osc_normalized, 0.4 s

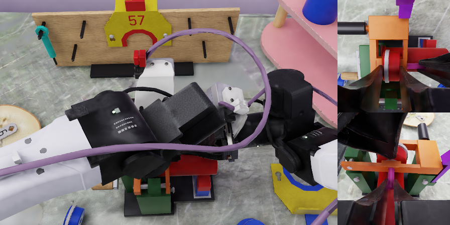R 253 -34 165, -6 99 -16, 100 7 4, 9. L 251 23 189, 64 3 -76, 3 -100 -1, 28. Camera 5 -10 706, 51 1 -86, 1 -100 -1

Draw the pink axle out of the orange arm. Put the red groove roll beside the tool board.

[0.000, 0.000, 0.004, 0.001, -0.004, -0.002, 1.00, 0.000, 0.000, 0.000, 0.000, 0.000, 0.000, 0.63]
